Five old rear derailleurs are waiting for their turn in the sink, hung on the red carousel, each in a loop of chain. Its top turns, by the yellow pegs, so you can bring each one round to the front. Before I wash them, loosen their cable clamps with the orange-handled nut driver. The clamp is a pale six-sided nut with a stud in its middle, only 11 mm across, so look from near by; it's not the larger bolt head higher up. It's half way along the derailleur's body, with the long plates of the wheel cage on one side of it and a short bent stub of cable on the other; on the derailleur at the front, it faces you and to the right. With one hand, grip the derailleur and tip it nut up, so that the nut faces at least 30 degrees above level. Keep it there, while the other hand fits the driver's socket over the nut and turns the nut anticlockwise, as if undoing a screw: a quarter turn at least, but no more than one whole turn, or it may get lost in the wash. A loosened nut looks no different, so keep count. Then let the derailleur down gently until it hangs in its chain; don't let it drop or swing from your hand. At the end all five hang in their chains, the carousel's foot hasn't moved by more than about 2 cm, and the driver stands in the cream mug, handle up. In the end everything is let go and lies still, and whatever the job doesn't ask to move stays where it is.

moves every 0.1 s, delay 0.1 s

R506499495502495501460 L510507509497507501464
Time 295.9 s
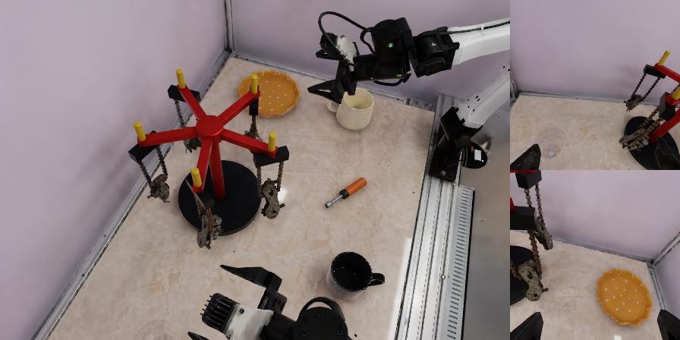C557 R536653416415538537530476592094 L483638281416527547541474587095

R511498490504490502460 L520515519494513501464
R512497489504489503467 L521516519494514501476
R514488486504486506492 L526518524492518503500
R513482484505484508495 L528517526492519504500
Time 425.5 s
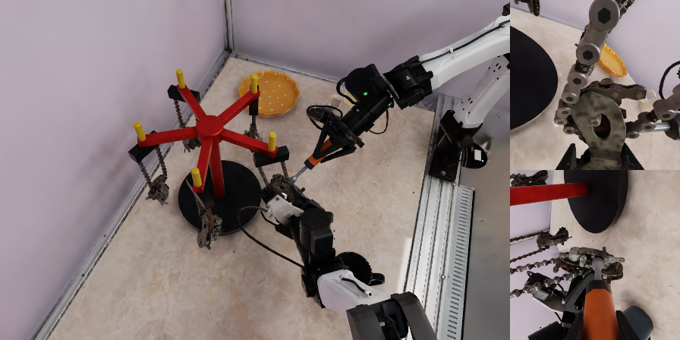C557 R537679375436565458563575520024 L519693358479530593568436536035

R500503500499503498490
R500503500
R500503500
R500503500
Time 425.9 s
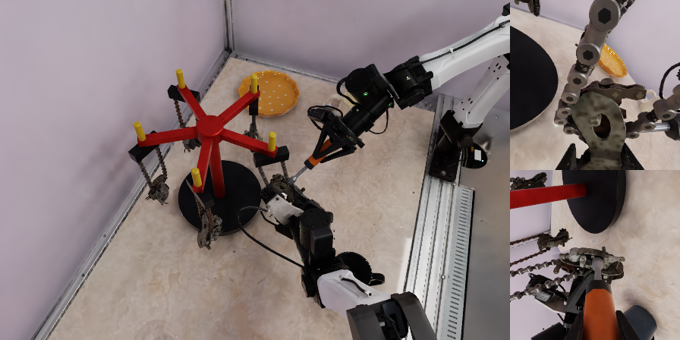C557 R537679374436565459564575517024 L519693358479530593568436536035

R500503501
R501503501
R501503501
R501503501
R501503501516487508490
R501503501531474517490
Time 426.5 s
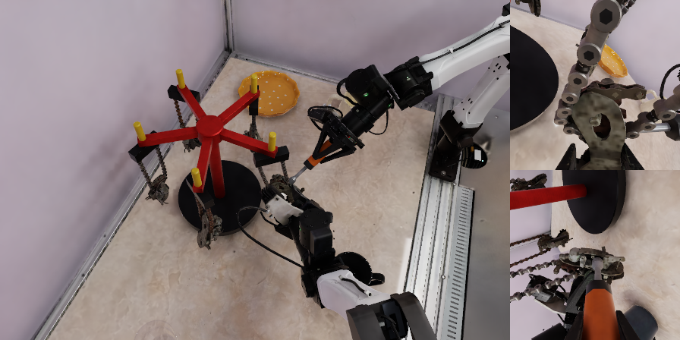C557 R537679374435565459564575518024 L519694358479530593568436536035

R501503501544462526490
R501502501551456530490 L501499501
R501502501555452533490 L501499501
R501501501557451534490 L502499501
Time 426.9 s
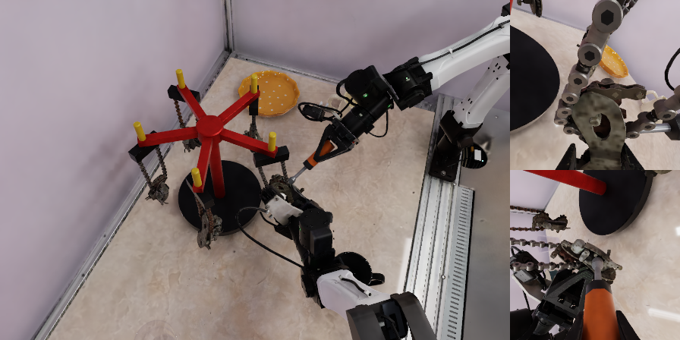C557 R537680374434565462537572559024 L518694358478530593568436537035

R501500501558449535490 L502499502
R501500500558449535490 L502499502
R501499500558448536490 L502499502
R501499499558448535490 L502499502
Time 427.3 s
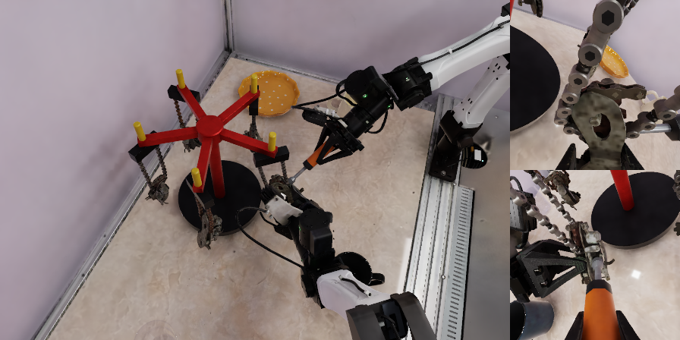C557 R537680374431563465484534593024 L518694358478530593568436537035

R501498498558447535490 L502498502
R502498498557447535490 L502498502
R502498497557447535490 L502499501
R502498497557447535490 L502498501
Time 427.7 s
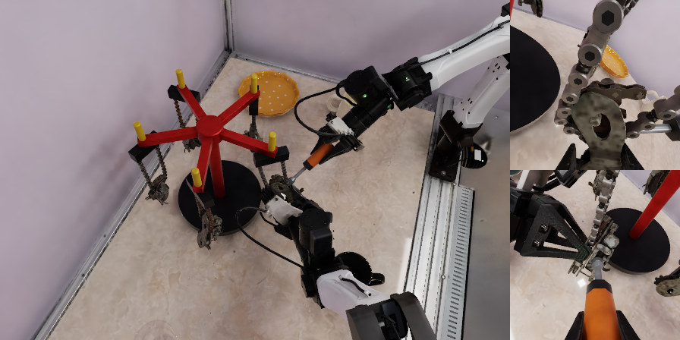C557 R537680375428560465445482582024 L518694358478531593568437537035

R502499497557447535490 L502498501
R503499496557447534490 L502498501
R504499496542459525490 L502499501
R504500496526472516490 L502499501
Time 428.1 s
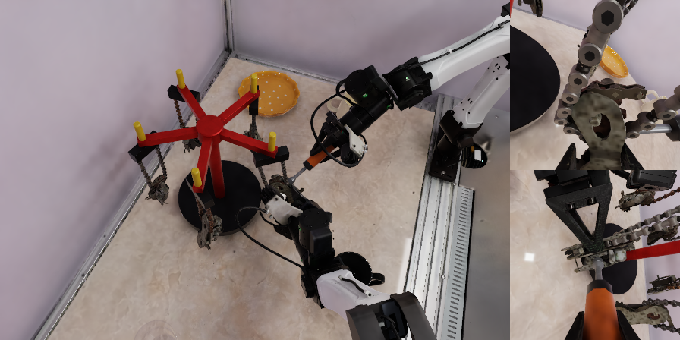C557 R537680375427557462433428521024 L518694358478531593568437537035

R505501496513484508490 L501499501
R505501495506490503490 L501499501
R505501495503493501490 L501499501
R505501496501494500490 L501498501
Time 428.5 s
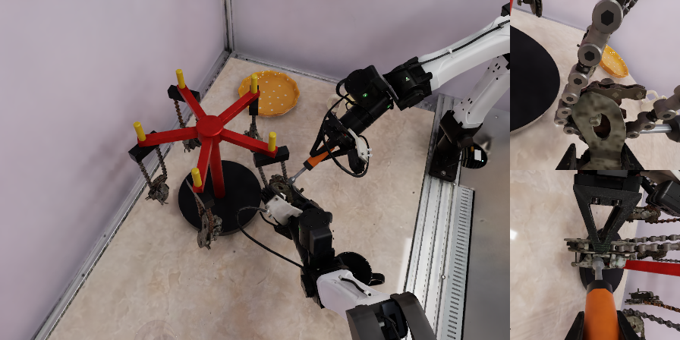C557 R536680375427556461439420498024 L518694358478531593568437537035

R505501496500495499490 L501499501
R505501496499497499490 L501499501
R505501496498497498490 L501499501
R505501496497498498490 L501498501
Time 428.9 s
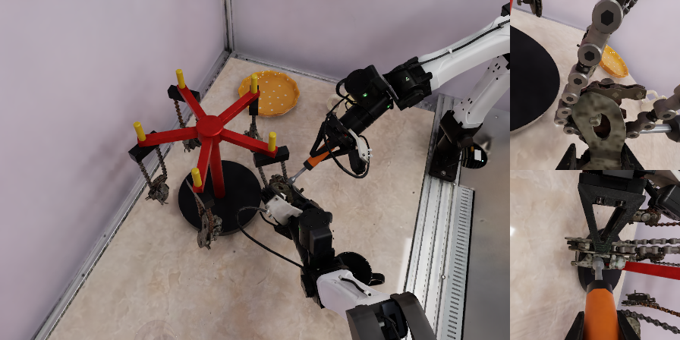C557 R536680375427556461441420495024 L518694358478531593568437537035

R505501496497498498490 L501499501
R504501496498498498490
R504501495
R504501495
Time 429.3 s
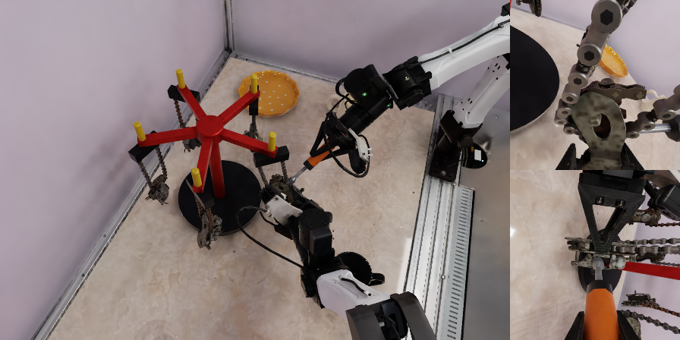C557 R537680375428556460441420495024 L518694358479530593568436537035

R509497499
R513493502
R522485507
R528478512 L497500499
R533472516 L488503496497496506490
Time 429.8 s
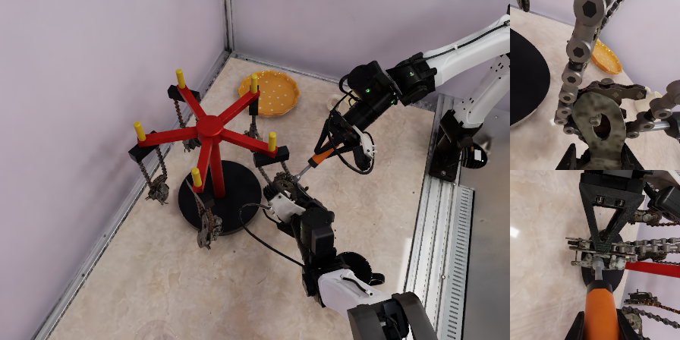C557 R540678376429558460439421495024 L522692359484529594569435532035

R534469518 L478507492494493511490
R526474521501502502490 L474509490493492513490
R520482525503504501490 L472510489491492518490
R514487524504505501490 L471510489490492519490
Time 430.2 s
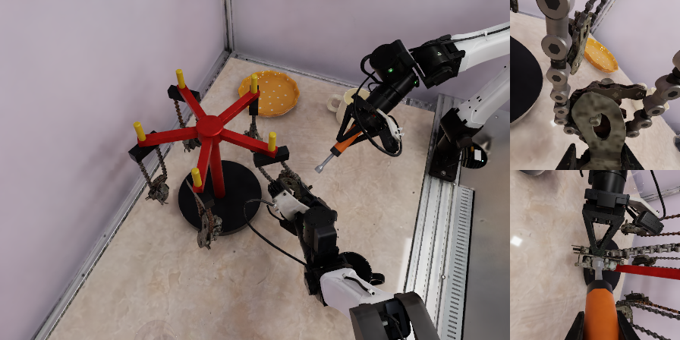C557 R551669378432556452439421495024 L523692360484529595573439531035

R510488523504505502490 L471510488489493519490
R503487519504505504490 L470510487488493521490
R497489516504505505490 L468510486487493524490
R493491513505506505490 L472508487489492520490
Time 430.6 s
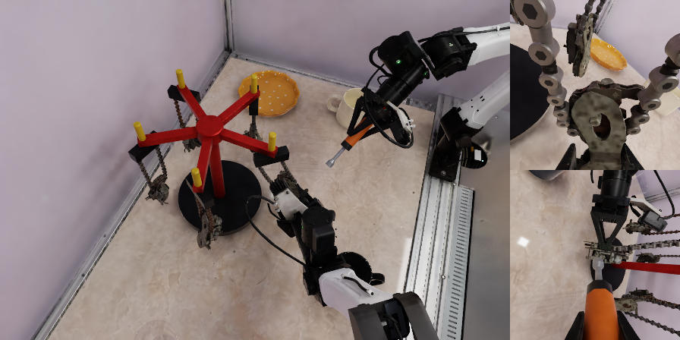C557 R557667381434558452436423495024 L521693359480531593581452533035

R490491514505506505490 L472507487489492520490
R489490514505506505490 L472507487489492520490
R489490515505507506490 L471506487490492519490
R489490513504506506490 L471506486489493520490
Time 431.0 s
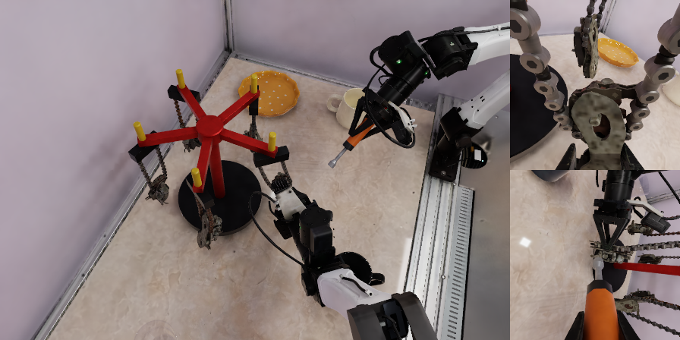C557 R557667381435558452436424494024 L518694358476533591587465536035

R490493511504506505490 L471507486489493520490
R492493509503504505490 L471507486489492520490
R494493505502503504490 L473507487490492516490
R496494503501502503490 L475506487492492512490
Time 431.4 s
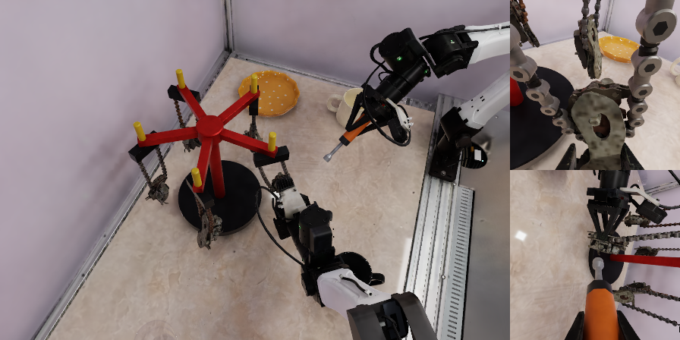C557 R556666383431558456438422495024 L517695357472534590591480536035

R498496500 L477506488494492508490
L478506488494492506490
L478506488495492505490
L478506488495492505490
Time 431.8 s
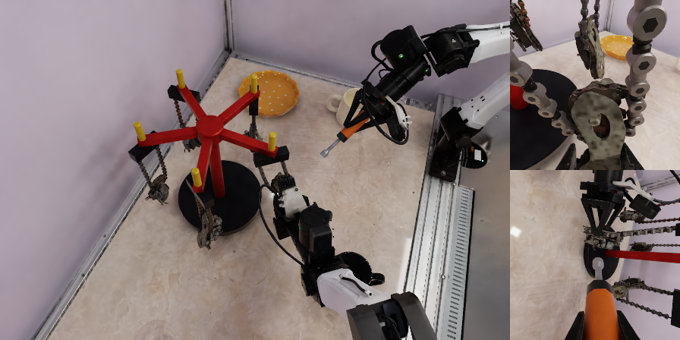C557 R554665384429556459440420495024 L516695357470534589592487536035

L480506489495492504490
L486504491496493503490
L493503494498496501490
L499502497
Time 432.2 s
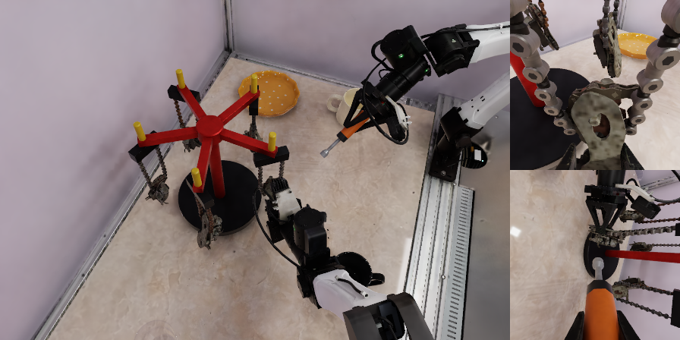C557 R554665384429556459440420495024 L511696355463535586590492542035

L501502498
L502502498
L502502498
L502502498
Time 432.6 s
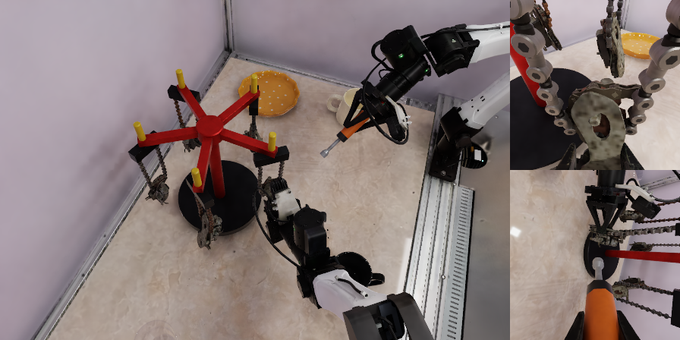C557 R554665384429556459440420495024 L510696355462535585590493543035

L502502498
L502502499
L502502499
L501502499
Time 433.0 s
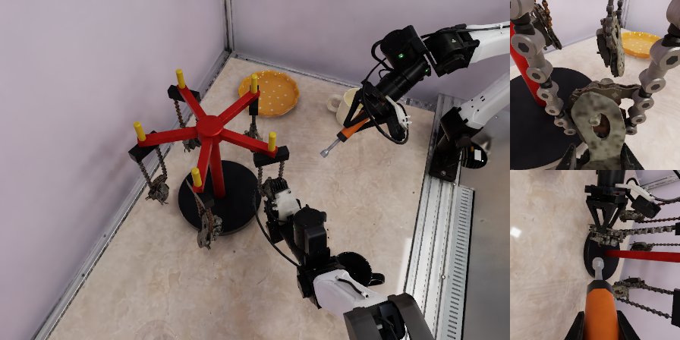C557 R554665384429556459440420495024 L511696355462536585590493543035

L501502499
L501502499
L501502500
L501502500
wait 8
R501501500486511491490 L500502500499500500521
R501501500472524483490 L500501500499500500521
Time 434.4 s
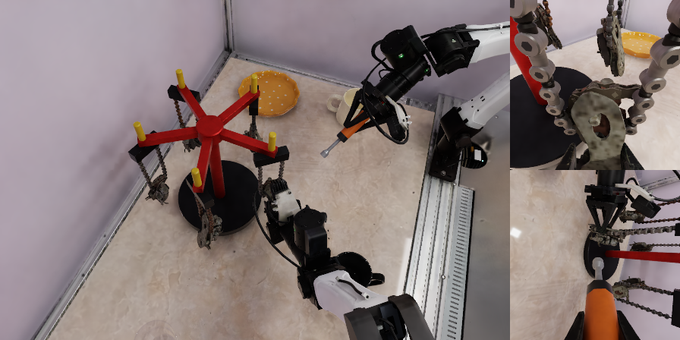C557 R554665384429556458439421496024 L511696354462536585590493543035

R501501500462533477490 L505497487499500500520
R500501501458537474490 L511494473
R500501501464531478490 L513495470
R500501501464532477490 L512488468
